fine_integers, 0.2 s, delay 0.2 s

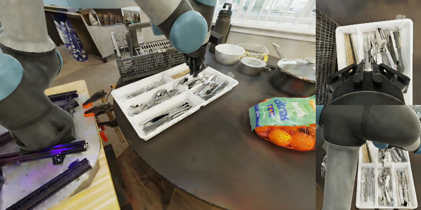R 596 -18 75, 19 13 -97, 4 -99 -12, 16. Camera 206 -394 382, 33 63 -70, 87 -49 -3
59624,-1815,7501,-30008,-404,-2970,1627

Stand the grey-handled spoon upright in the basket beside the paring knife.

59515,-1689,7006,-29826,-374,-2758,1622
